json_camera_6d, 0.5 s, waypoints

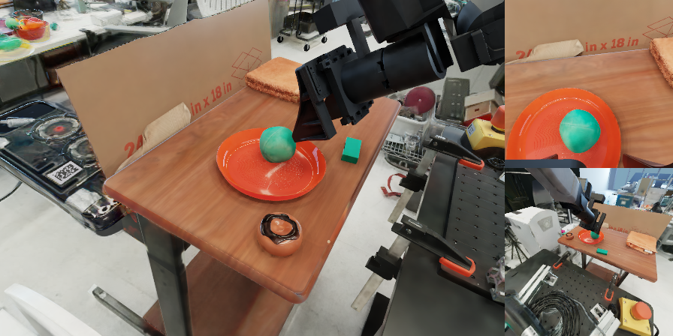R 95 -64 501, -65 12 75, 63 -47 62, 74. Camera 351, 7 -76 -64
{"arm": {"position": [0.095, -0.064, 0.501], "rotation": [-0.424, -0.876, -0.230, 0.632, -0.468, 0.618], "gripper": 0.074}}

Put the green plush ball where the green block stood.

{"arm": {"position": [0.069, -0.070, 0.509], "rotation": [-0.420, -0.876, -0.237, 0.628, -0.469, 0.621], "gripper": 0.074}}
